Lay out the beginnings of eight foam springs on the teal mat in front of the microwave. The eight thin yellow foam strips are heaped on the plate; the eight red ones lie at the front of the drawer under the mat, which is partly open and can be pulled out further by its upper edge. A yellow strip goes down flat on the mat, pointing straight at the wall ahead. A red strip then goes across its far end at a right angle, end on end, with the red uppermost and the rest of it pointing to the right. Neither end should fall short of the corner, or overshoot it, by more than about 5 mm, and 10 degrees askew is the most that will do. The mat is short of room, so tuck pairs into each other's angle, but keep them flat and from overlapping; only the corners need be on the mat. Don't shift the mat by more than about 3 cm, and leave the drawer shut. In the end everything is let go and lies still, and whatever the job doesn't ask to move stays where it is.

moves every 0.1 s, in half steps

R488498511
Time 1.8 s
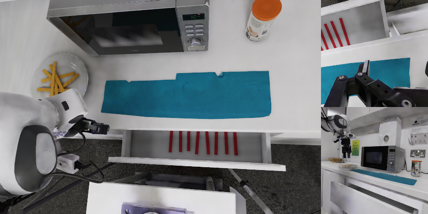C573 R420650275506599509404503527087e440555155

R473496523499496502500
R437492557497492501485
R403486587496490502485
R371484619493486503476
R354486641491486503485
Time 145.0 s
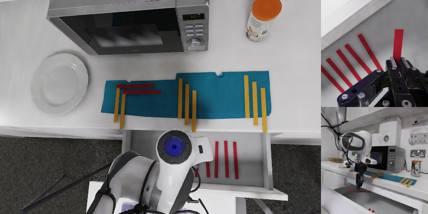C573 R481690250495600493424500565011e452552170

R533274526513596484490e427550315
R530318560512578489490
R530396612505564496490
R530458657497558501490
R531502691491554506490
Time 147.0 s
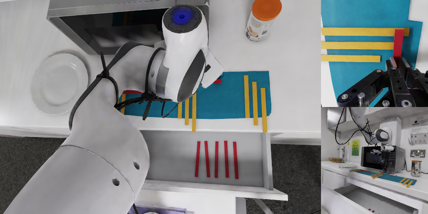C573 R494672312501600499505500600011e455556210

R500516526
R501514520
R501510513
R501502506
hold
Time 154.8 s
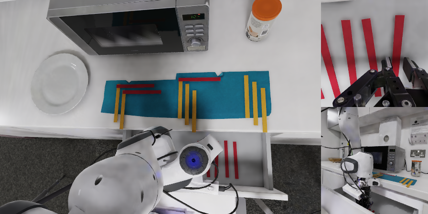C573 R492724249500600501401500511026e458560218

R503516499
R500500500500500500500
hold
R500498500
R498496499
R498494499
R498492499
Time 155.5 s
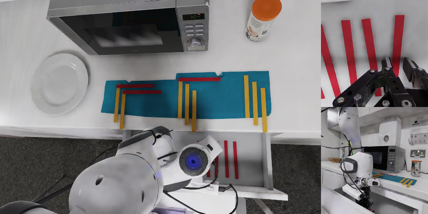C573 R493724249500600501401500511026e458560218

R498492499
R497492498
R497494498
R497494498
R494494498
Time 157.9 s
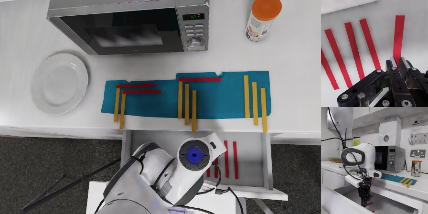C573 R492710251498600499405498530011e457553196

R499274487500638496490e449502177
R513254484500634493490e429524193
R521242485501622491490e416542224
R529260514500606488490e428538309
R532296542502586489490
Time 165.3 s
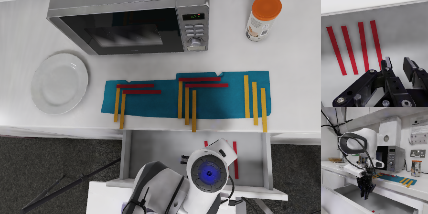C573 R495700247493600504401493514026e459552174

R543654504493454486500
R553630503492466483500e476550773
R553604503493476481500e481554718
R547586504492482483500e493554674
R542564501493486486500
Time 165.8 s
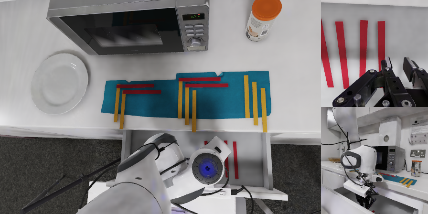C573 R497717247496600502400496500026e457555208

R538542503495490490500
R535520508498494492500
R533508512500496493500
R530504512500496493500
R527504510500496493500
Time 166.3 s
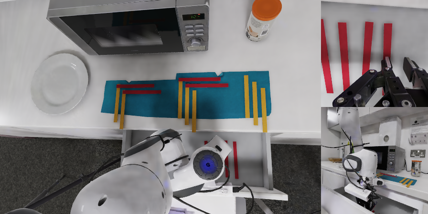C573 R499720247497600500400497498026e458558215

R523506508500496493500
R518506502
R509506501
R503504499
hold
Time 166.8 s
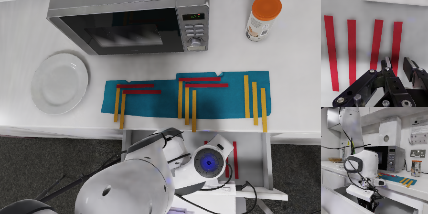C573 R502721247500600499400500496026e458559217

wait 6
R499496502
R499496502
R499496502
R499496502
R499496502
R499496502
hold
hold
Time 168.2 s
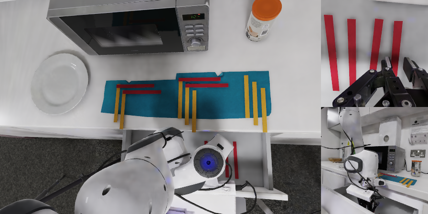C573 R502721248500600500400500496026e458559217

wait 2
R498500496
R498502496
R499504497
R502508497
R502510497
R502514497
R501516498
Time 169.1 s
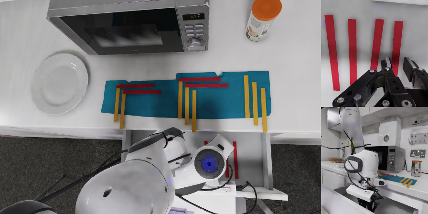C573 R502721247500600500400500496026e459559217

R500518500
R502520501
R504522500
R506524502
R509526501
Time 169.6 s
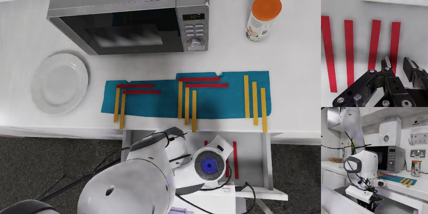C573 R501722247499600501400499496026e459560217

R509528504
R509528504
R509528504
R508528503
R508528503
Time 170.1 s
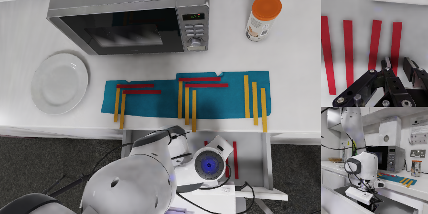C573 R501724247499600501400499496026e460561219

R508528503
R500500500500500500500
hold
hold
hold
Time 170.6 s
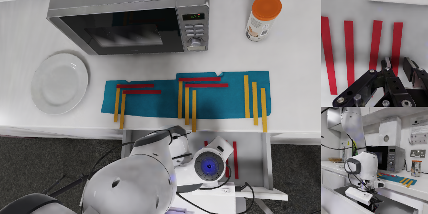C573 R501724247499600502400500497026e461561219

hold
hold
hold
hold
R497500501500500500474
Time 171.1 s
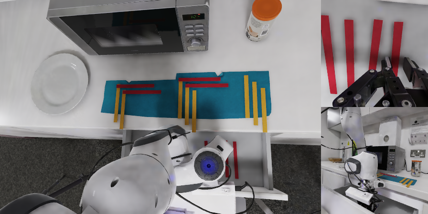C573 R501724247500600502400500496026e460561219

R498502499500502500474
R498502499500502500476
R498502499500502500486
R498502499500502500489
R498502499500502500489
R498502499500502500489
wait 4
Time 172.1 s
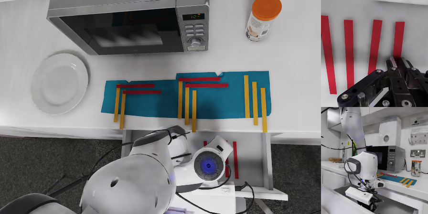C573 R501724247500600502400500496011e460560218

R500484500
R500468500500504500490
R500422500497528501490
R494378501499550502490
R486348500501574503490e509436227
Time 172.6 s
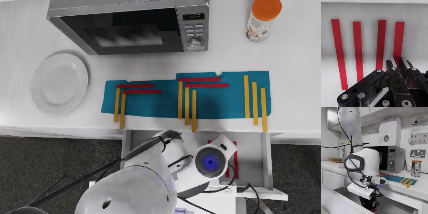C573 R504718248502600499400502505011e458557211

R476328496502592504490e504448191
R475310491502616504490e489464177
R484294485502636501490e467484179
R496274481500636496490e444506188
R510260478500632493490e426524209
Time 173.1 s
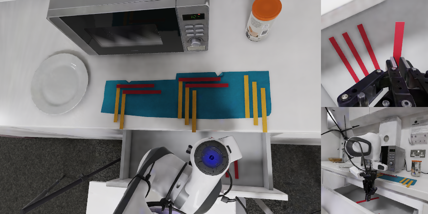C573 R499697250496600499413497549011e458552181

R517258492498622492490e421532261
R525264506499610490490e426534319
R526320555499592490490
R525388597497576493490
R523460638494568498490
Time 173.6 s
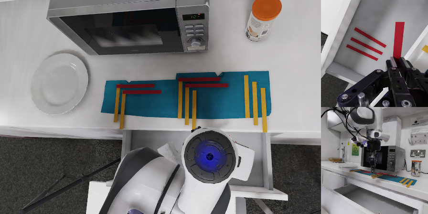C573 R502663256500600505455496589011e448555155

R524506670489564502490
R530530690486560503490
R537542705487556501490
R540550692488550500490
R539552675489544498490
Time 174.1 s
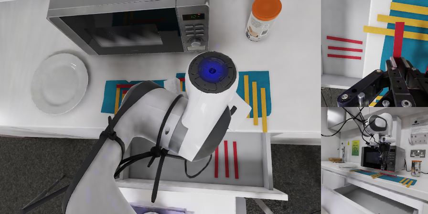C573 R503663288498600503494497600011e454551186

R534558632492530497490
R531560596495516497490
R523554560497508498490
R518544538
R514528526
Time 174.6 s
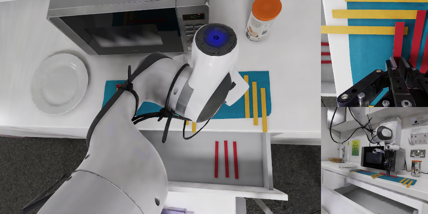C573 R506672300499600500504500600011e457554205

R513514520
R510508518
R511506516
R509506515
R509506515
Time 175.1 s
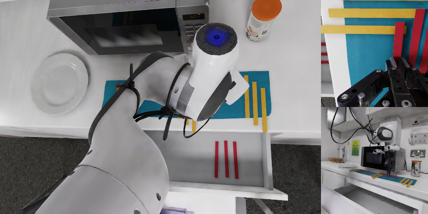C573 R506673301499600500504500600011e457555206

R509508513
R508508510
R506506506
R503502502
hold
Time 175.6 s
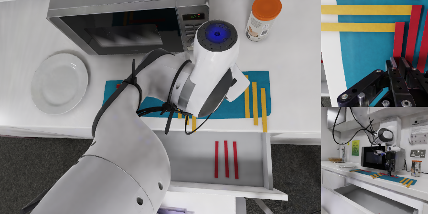C573 R508674303500600500504500600011e457556208

hold
R499496497
R498498496
R497498498
R497498498
R497498498
R498498496
R498498496
R498498496
R498498496
R498498496
R498498496
R498498496
R498498496
R498498496
R498500496
R498500496
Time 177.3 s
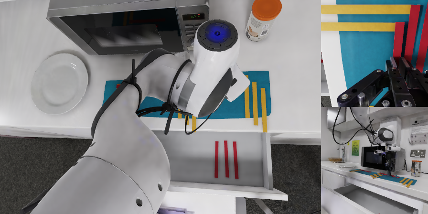C573 R508673303500600500504500600011e457555208

hold
hold
hold
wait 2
R500500500498500499515
R500500500498500499515
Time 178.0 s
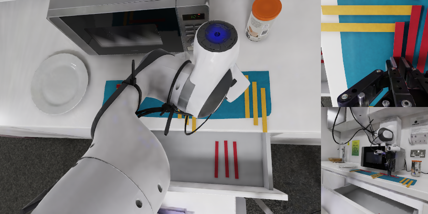C573 R507674303500600500504500600011e457555208

R500500500498500499515
R500500500498500499507
hold
hold
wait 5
R504486491500494500500
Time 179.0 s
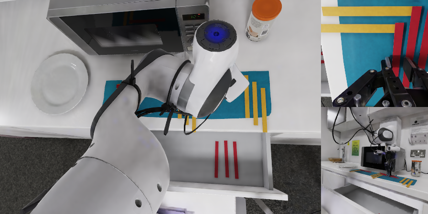C573 R507674303500600500505500600026e457555207

R504474483500490500500
R505466434500470500500
R507464386502448501500
R509464335503428502500
R507464300505416503500
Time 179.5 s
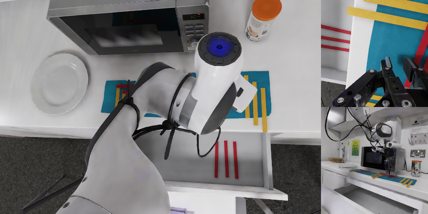C573 R510669289501600497481503598026e456553196

R501466284505410503500
R491470282507408504500
R485504312508404505500
R482538343508400505500
R482598398508400505500
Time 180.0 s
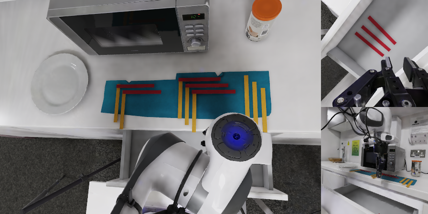C573 R512668253500600496432503573026e453552167

R487644446508402503500
R492682483508404503500
R500704500504404500500
R510708507501416498500
R523704505499430494500
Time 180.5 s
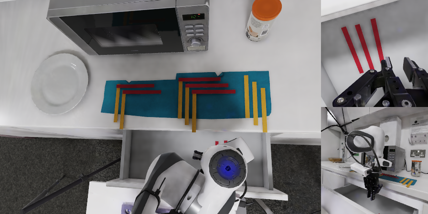C573 R505698249494600503404493526026e460552180

R538672501496450488500e502550796
R548650495494462484500e502564758
R548622493494472484500e510566702
R544598488491482487500
R543564489495490490500
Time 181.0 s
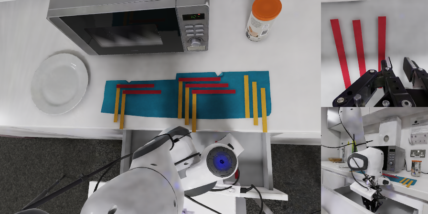C573 R506719249496600500400496509026e460558214

R541532495498494492500
R536512499501496491500
R532504499503498492500
R527502498503498492500
R527504496503498492500
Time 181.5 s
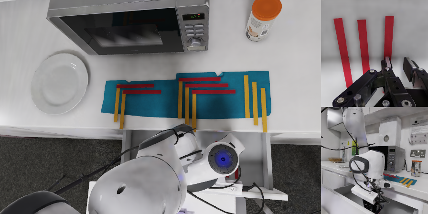C573 R508722249498600499400498507026e461561218

R524504496502498494500
R517506496
R508504498
R502504501
hold
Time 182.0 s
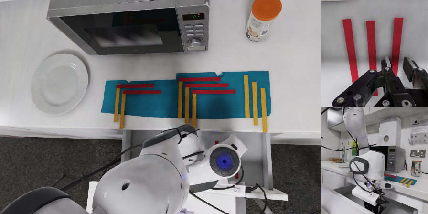C573 R510722248500600500400500507026e462561219

hold
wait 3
R503500502
R506504502
R506508502
R504510500
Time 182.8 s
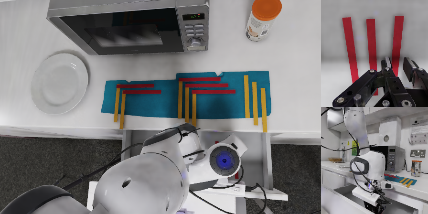C573 R511723249500600500400500507026e462562220

R503512499
R503512499
R503514499
R503512499
R500500500
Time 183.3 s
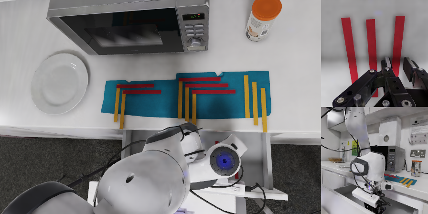C573 R511724249500600500400500507026e463562221

hold
hold
hold
R500500500500500500474
R500500500500500500474
R500500500500500500477
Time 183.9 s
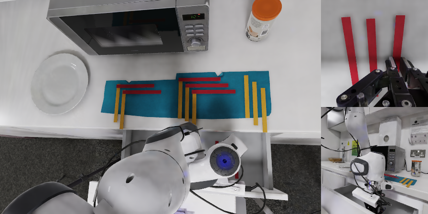C573 R511724249500600501400500507013e463562221

R499500497500500500486
R498500499500500500489
R498500499500500500489
R498500499500500500489
R499500497
R498500499
R498500499
R499500497
R499484497500502500490
R499468497500504500490
R498422499500528500490
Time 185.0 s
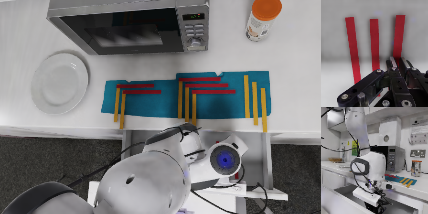C573 R513723249502600499400502507011e463561219

R490376501502552501490
R476342504504576505490e496422248
R460322503508596510490e507432198
R457310496510616511490e504450179
R464296489511632509490e490470184
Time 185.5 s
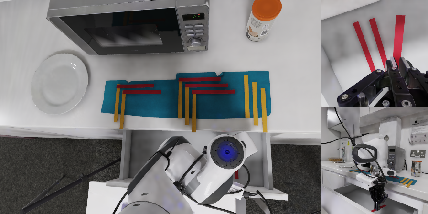C573 R514705251503600497407504537011e460554198

R484276485508626505490e471490198
R504260483508616503490e456508224
R529262502506604502490e455512293
R546280520506586499490
R559352564503568502490
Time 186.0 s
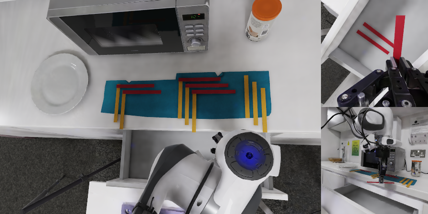C573 R517672253501600501442500581011e456552165

R565420602498558503490
R570478638493554507490
R579510662490550508490
R587526675486548507490
R595530680487548506490
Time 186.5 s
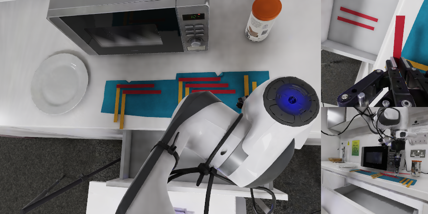C573 R532662277502600505475496597011e459552188

R600528681490546505490
R598522680490546505490
R587524663492540505490
R578526645494536506490
R555536607496524507490
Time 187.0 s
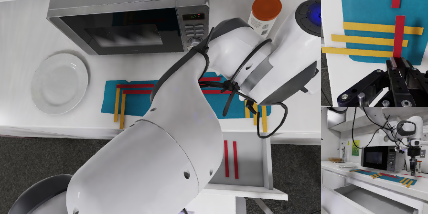C573 R547666303503600501498499600011e464563222

R536540578496514507490
R518534550497508508490
R503526533499506509490
R495508523502504508490
R488496518503504509490
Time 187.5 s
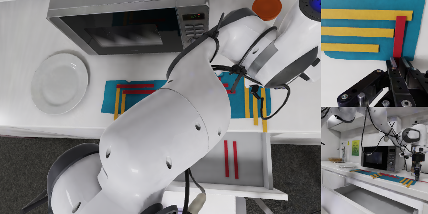C573 R553675311504600498503501600011e468572233

R486490517503502509490
R486490515503502509490
R486490515502502508490
R484490514502502508490
R487492513502502508490
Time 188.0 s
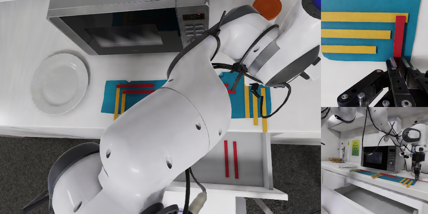C573 R552674312502600499504501600011e468572234

R492494509
R498498503
hold
hold
hold
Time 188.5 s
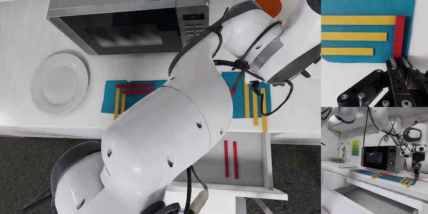C573 R552674313499600500505500600011e468573234

hold
hold
hold
R498498499501498498515
R498498499501498498515
R498498499501498498515
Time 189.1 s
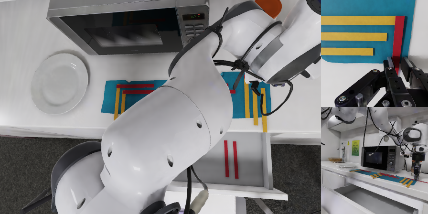C573 R552674313499600500505500600019e468573234

R498498499501498498506
hold
hold
hold
hold
hold
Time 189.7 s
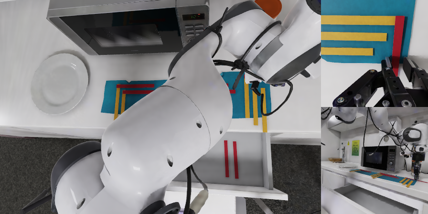C573 R552674313499600500504500600026e468573234

hold
hold
R495486485500498500500
R491474477500494500500
R473470431500476500500
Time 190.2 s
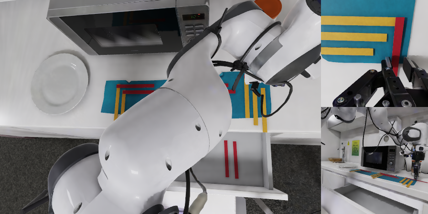C573 R551673313500600501503499600026e468572233

R456468388498458499500
R435470342498442499500
R418470314499432502500
R405470301501426503500
R398468296503424502500
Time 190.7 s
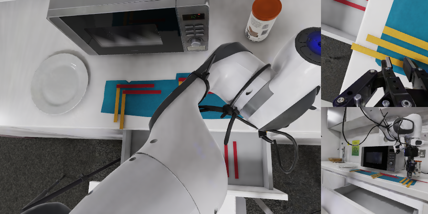C573 R544668289501600497470503595026e463559213

R396472300505424503500
R394474303508424503500
R402504327508422503500
R411534350511420502500
R431590401509420501500
